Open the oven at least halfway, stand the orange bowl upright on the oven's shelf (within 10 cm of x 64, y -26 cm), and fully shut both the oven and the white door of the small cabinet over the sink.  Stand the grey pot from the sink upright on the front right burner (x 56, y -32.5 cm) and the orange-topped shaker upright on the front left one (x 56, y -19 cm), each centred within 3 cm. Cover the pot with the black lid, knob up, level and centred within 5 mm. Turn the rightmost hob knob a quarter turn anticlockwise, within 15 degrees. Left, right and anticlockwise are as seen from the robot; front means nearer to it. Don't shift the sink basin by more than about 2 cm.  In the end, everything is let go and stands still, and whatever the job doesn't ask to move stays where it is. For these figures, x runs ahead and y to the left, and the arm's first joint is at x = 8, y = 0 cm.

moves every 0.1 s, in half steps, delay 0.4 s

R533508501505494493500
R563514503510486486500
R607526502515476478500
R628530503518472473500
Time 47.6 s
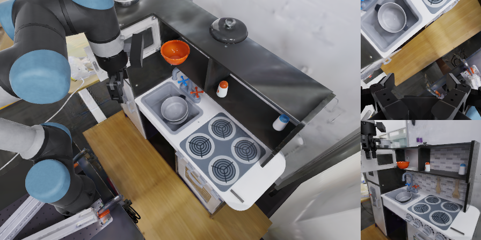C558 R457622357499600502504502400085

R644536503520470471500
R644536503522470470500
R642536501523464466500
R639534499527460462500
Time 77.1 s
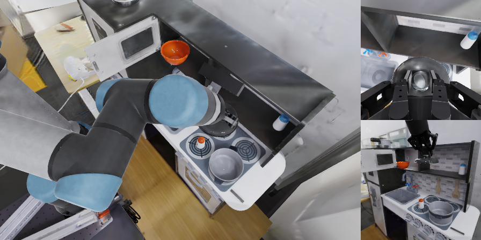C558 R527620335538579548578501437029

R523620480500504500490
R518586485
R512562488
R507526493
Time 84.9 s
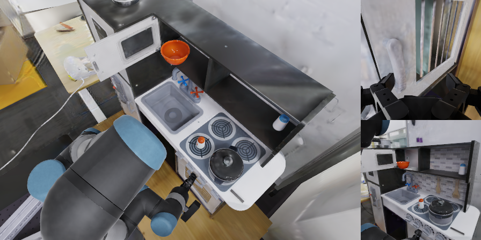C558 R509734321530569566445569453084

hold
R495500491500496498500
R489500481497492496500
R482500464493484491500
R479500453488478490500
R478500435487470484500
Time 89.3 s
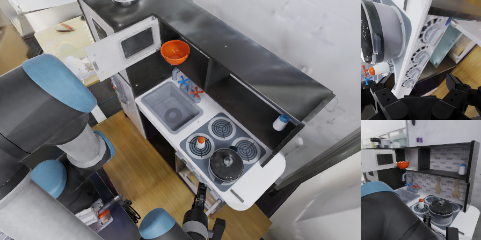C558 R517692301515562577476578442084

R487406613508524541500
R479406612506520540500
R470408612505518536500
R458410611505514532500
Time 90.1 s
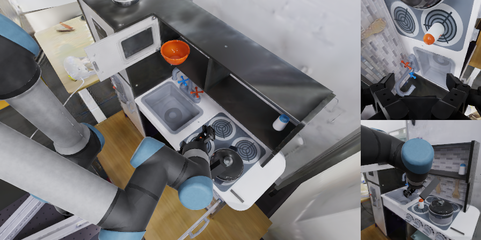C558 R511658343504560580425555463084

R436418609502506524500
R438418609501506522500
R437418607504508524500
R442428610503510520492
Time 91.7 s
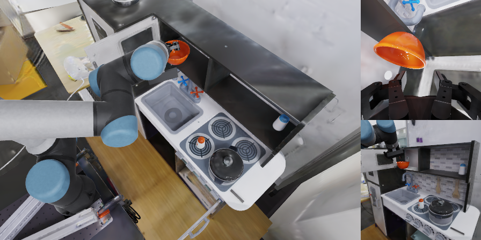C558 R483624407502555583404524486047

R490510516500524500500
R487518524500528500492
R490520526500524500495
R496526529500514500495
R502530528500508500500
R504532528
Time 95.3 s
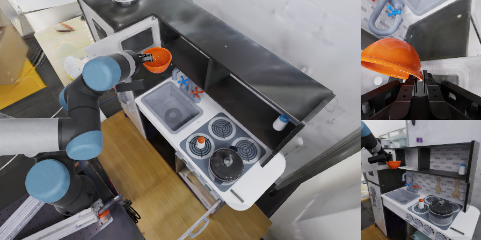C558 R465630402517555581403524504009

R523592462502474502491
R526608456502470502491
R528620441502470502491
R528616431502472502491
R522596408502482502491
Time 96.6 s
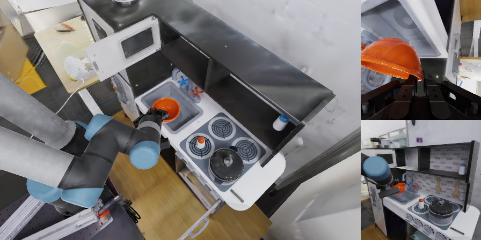C558 R473666366495554584404522481009

R507546370500512500491
R510578395500510500491
R514604419500508500491
R517628451
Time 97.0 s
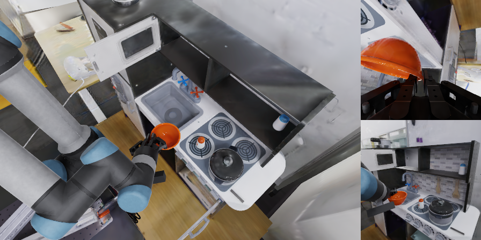C558 R474671340503554584403522489009

R519634467500504500491
R519636481
R519636481502504500491
R529628494
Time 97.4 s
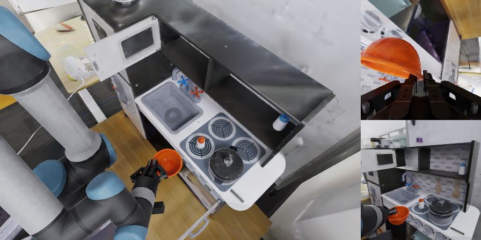C558 R476686322508554584403522495009

R540620508500504500491
R553598530
R559582544
R565566553
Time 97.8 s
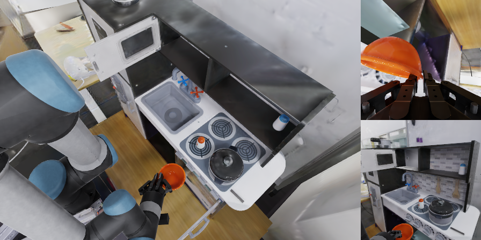C558 R479711318509554584403523496008

R565562555
R553546543
R539534532
R519516515
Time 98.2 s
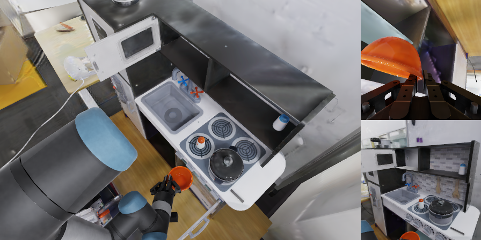C558 R489729323511554583403522498008

R509508507
hold
hold
hold
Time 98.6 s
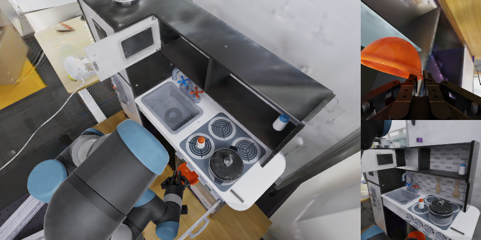C558 R497737331511554583403522498008

hold
R518510513502498500491
R534518527
R548526537502496500491
R550526537502496500491
R550526537502494498491
R550526537
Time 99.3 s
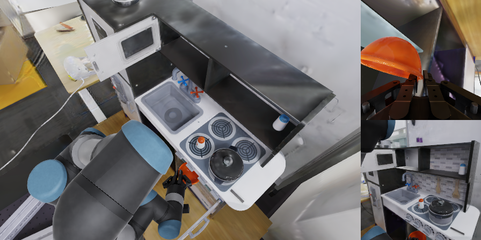C558 R500738332510554584403523497008

R535520531502496498491
R522518527
R509512519
R505512517
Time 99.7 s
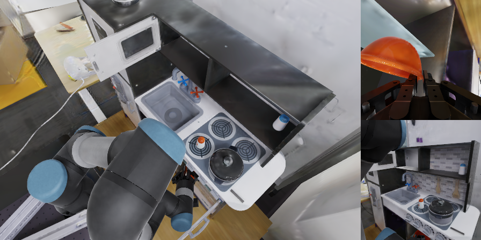C558 R509743339508553585403523495008

R502510516
R503510518
R502506512
R501502506
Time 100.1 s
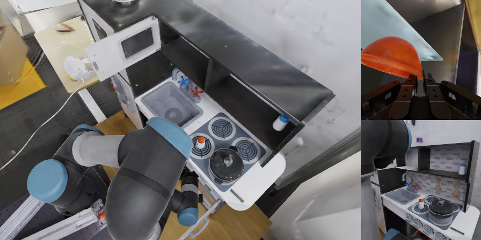C558 R513746343507552585403524494008

R500500500500500500522
R500500500500500500522
R500500500500500500522
R500500500500500500512
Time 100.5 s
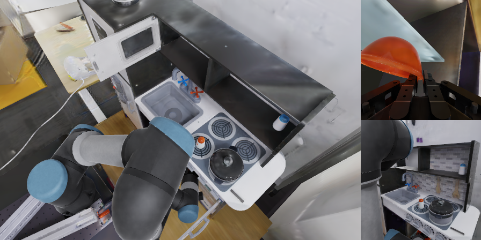C558 R513747346507552585403524494008

hold
hold
hold
hold
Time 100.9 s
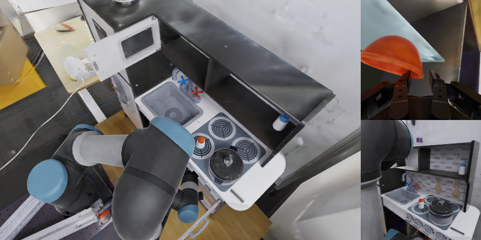C558 R513747346507552585403524494030

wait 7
R499488478
R495474456
R474468435
R455470432
R434466427
R428456426
R426430422500500498511
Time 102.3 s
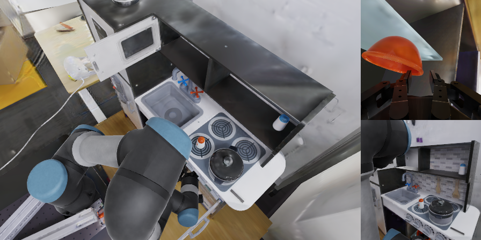C558 R512745341507552585403524494031

R431410421500500498511
R468402406497496490519
R500410393494492485510
R534422380491488479518
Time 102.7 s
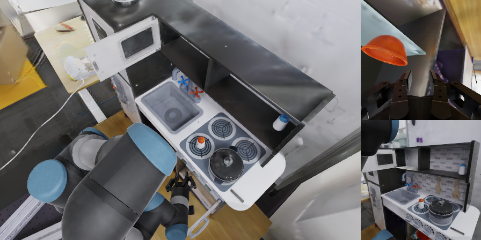C558 R500738328507552585403524494031

R545428380491486479510
R554436377488486475518
R554438377488484475510
R560468372487482468516
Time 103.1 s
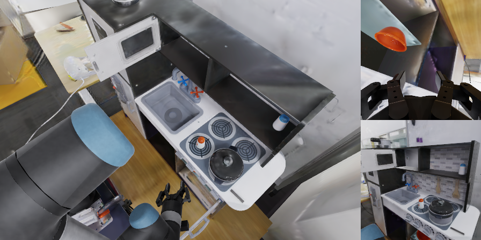C558 R496722311507553584405529490051

R563494369484476464507
R563526371484474458512
R564538373481472456506
R549566397483474456508
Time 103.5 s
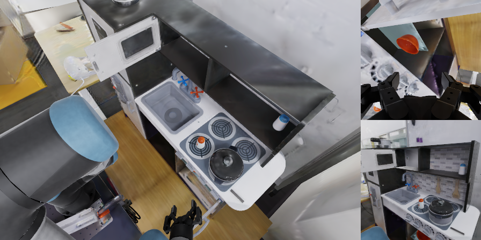C558 R505710289508557582412542479070

R534586420484474458500
R510602462485478466500
R500606484487482470500
R494586499491488479500
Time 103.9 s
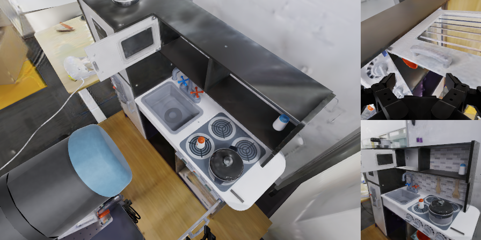C558 R517715266511563577431560460082

R494566499493490483500
R496530499497494492500
R496514499
hold
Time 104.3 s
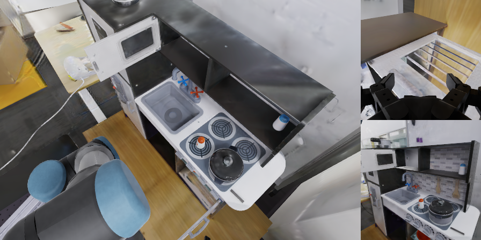C558 R520732259515567572451569446085

hold
hold
R481500509
R465500520
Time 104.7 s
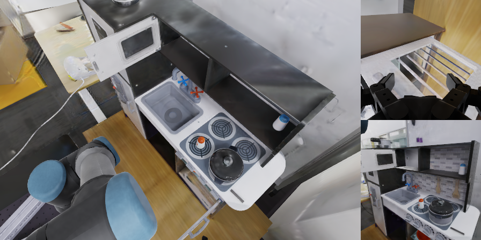C558 R519738259516568572457570443085

R447500538
R442498545
R441498562
R444496569
R453498580
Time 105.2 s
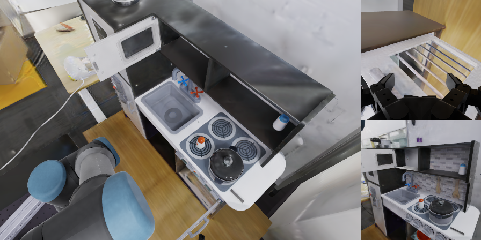C558 R515739262516568572457570443085

R462496585
R475496591500504500500
R482496594500508500500
R493498590500512500500
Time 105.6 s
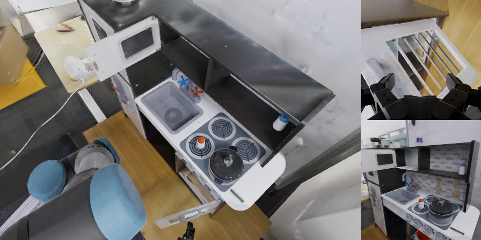C558 R505739273516568572457570443085

R501498587498512500500
R509496573500512500500
R512498567500510500500
R512498555500508500500
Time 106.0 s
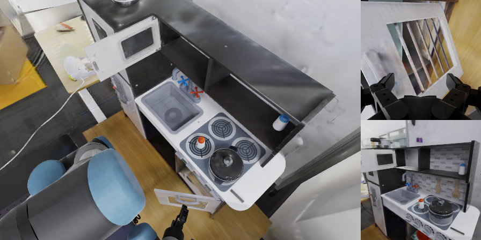C558 R500739290518568571455570445085

R514500551500508500500
R512498541500508500500
R513500534502506500500
R510500529500504500500
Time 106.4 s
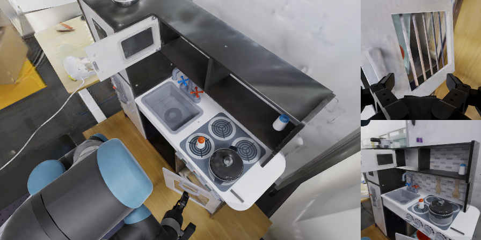C558 R501738303523568569451570448085

R510500527500504500500
R510500523
R509500519
R509500517502502500500
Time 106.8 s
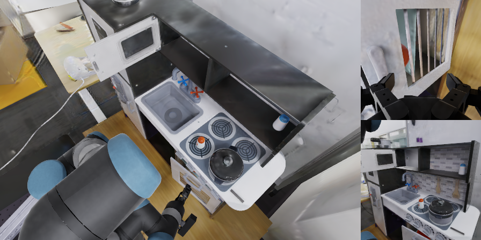C558 R504738309527568568449570450085

R508498515
R506498511
R503500506
hold
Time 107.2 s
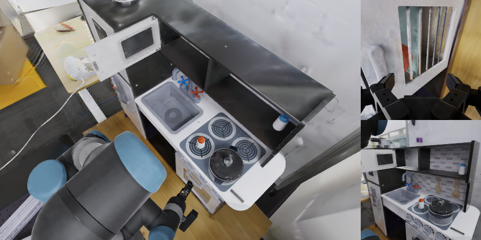C558 R506738313528568568448570450085

hold
hold
hold
R495486481
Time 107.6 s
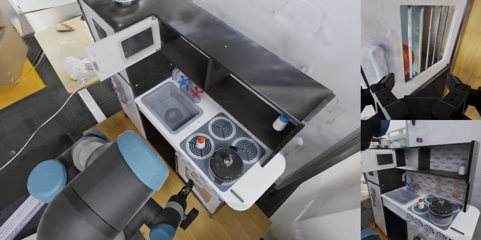C558 R506738314528568568448570451085

R490474459502500500500
R507456450514502488488
R528450459529502479488
R549440464540502470475
R555436461544502467486
R557434461543504465475
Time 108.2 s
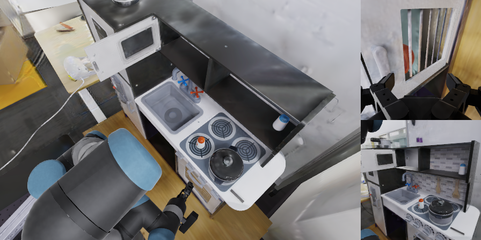C558 R506736310529567569448571453084

R555438461542504467488
R547444465538502470478
R544450467534502473489
R538454470531502475482
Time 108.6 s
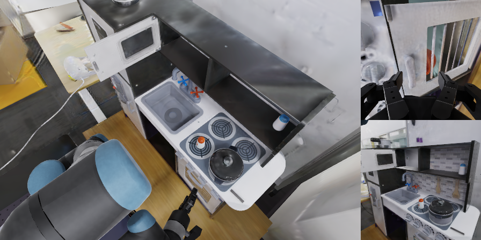C558 R514725304539541582462589473059

R536458472529502477491
R527468480524500482489
R520478485518500487500
R509490493507500493500
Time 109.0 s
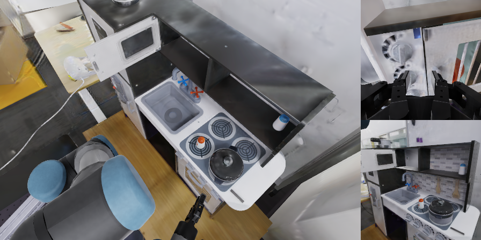C558 R522715298546512588479598497036

R504496497
hold
hold
hold
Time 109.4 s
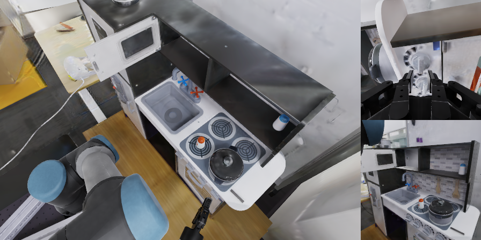C558 R527709295546495588490599511025

hold
R509500509
R519500519
R523500521
R519500517
R511502508491500493500
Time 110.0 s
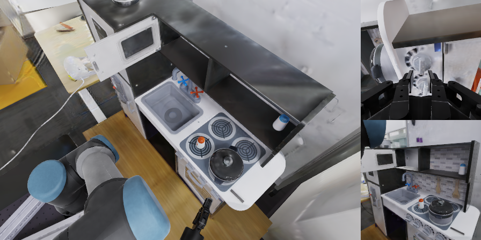C558 R528709295546494588491599511025

R505502505484500486500
R500500500470500474500
R500498500465500469500
R500498500458500464500
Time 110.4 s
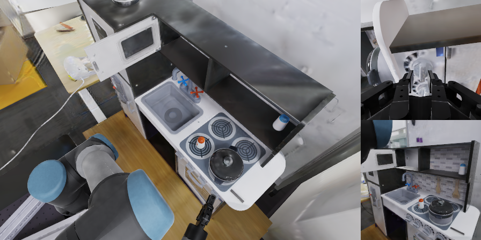C558 R531709298546495588491599510025

R500498500456500462500
R498498500454500460500
R498498500454500460500
R498498502456500462500
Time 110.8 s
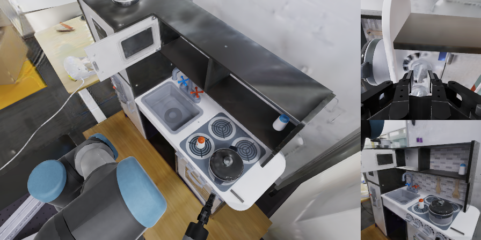C558 R531709298546504589507599492025

R500498502456500462500
R500498502454500462500
R500500500454500460500
R498498500454500462500
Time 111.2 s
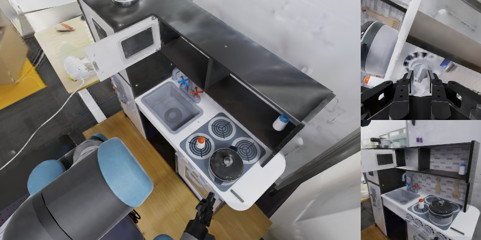C558 R531709299549517585531588464025

R498500500456500462500
R498500502458500466500
R498502502463500467500
R498500502465500471500
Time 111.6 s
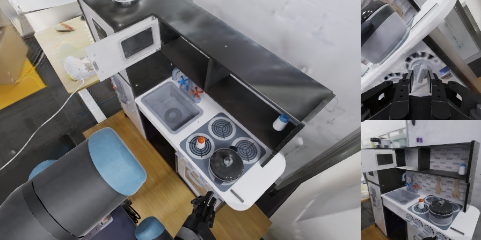C558 R531709299555529579550564442025

R498502500468500473500
R498502500470500476500
R498504500474500478500
R498504502479500483500
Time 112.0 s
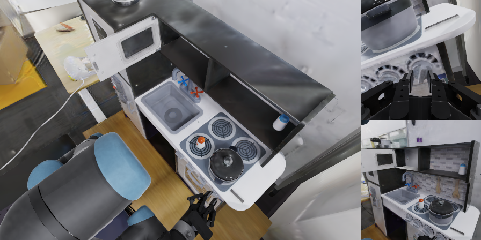C558 R531709299562535570561534429025

R498504502484500486500
R500502502491500493500
hold
hold
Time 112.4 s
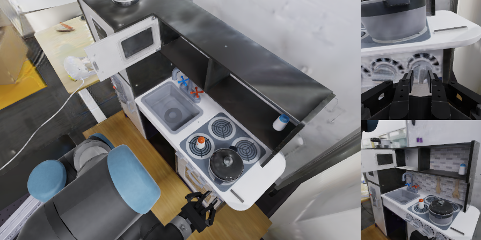C558 R531709299568537563565510424025

hold
hold
R490500489
R481498479
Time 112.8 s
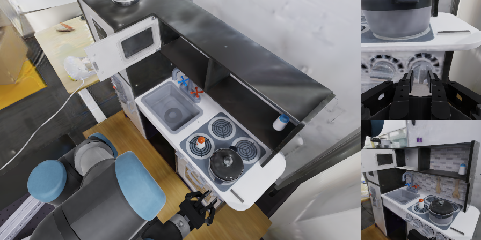C558 R531709299570537561565503424025

R467478469498500502500
R461460468497500505500
R465438485480498517505
R474430504466498527505
R479412521451496540512
R476402526446496547507
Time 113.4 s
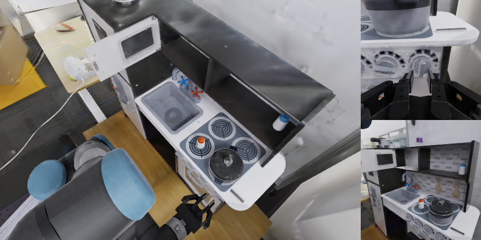C558 R527708295569539561565504424025

R471386539446494547514
R467378549450492542507
R466378568462492532512
R465380578471492525506
